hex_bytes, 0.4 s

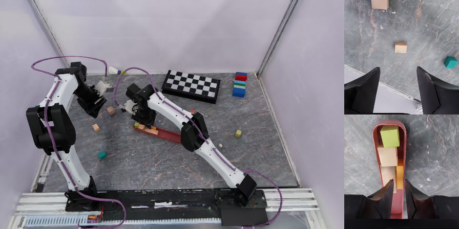R -112 869 539, -18 98 7, 32 -1 95, 20. L -369 777 558, 18 97 17, 65 1 -76, 59. Camera 906, 0 82 57, 100 0 0

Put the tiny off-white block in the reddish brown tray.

7FF800802800800800B2E8008008008008008004C8
